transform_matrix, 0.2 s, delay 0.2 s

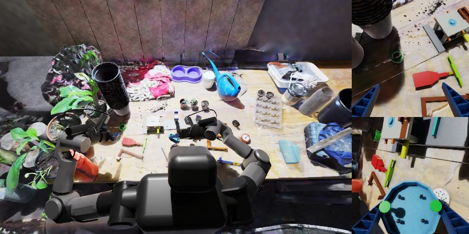R 383 12 94, 14 75 -65, 25 -66 -71, 78. L 387 379 201, 59 -26 -76, -40 -92 0, 89. Camera -89 27 1154, 51 -2 -86, -3 -100 1
right matrix: 0.958 0.246 0.144 0.383 0.057 -0.660 0.749 0.012 0.279 -0.710 -0.646 0.094; gripper: 0.078
left matrix: 0.699 -0.403 0.591 0.387 -0.307 -0.915 -0.261 0.379 0.646 0.001 -0.763 0.201; gripper: 0.089

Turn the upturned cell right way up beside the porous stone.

right matrix: 0.768 0.560 0.310 0.385 0.282 -0.731 0.621 0.012 0.575 -0.390 -0.720 0.065; gripper: 0.037
left matrix: 0.698 -0.402 0.592 0.388 -0.305 -0.916 -0.261 0.379 0.648 0.002 -0.762 0.201; gripper: 0.090
